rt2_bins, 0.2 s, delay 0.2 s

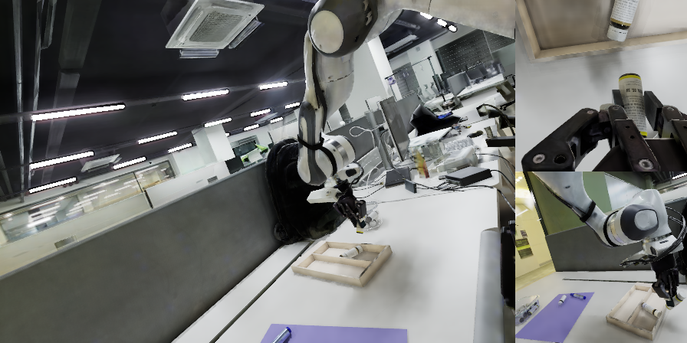R 560 -307 82, -6 -12 -99, 94 -34 -1, 23. Camera 128 487 425, 70 -71 -5, -67 -64 -39

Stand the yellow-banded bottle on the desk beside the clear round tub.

0 113 111 127 102 140 120 254
